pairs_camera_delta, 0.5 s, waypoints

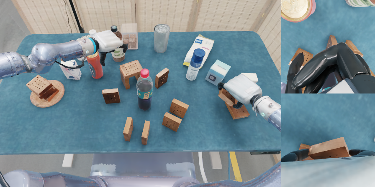R 348 15 711, -7 43 90, -51 -79 34, 74, tips -14 85 127, -23 147 140, -27 79 86, -39 82 70, -56 79 65. L -115 -151 755, 9 55 83, 77 -57 29, 96, tips 13 76 133, 26 159 138, 30 80 88, 41 82 68, 57 79 64. Camera 712, -2 -54 -84

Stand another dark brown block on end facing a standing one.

R: position x=-40 y=-30 z=+0 rotation rx=-8.0 ry=-3.3 rz=+23.0 grip=-45 thumb thumb_x=+0 thumb_y=+0 thumb_z=+0 index index_x=+0 index_y=+0 index_z=+0 | L: position x=-56 y=-17 z=-6 rotation rx=-1.1 ry=-4.1 rz=-11.1 grip=+5 thumb thumb_x=+0 thumb_y=+0 thumb_z=+0 index index_x=+0 index_y=+0 index_z=+0
